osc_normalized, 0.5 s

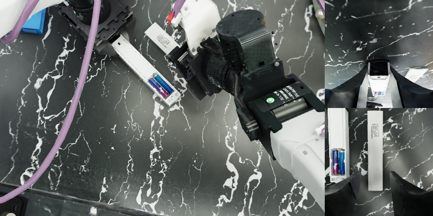R 327 -24 62, 39 59 -71, 84 -54 1, 46. L 338 115 15, -7 -11 -99, 84 -55 0, 28. Camera 143 -9 767, 13 3 -99, 22 -98 0

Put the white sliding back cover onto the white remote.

[0.015, 0.027, -0.126, 0.005, 0.017, 0.022, -0.01, 0.000, 0.000, 0.000, 0.000, 0.000, 0.000, 0.60]
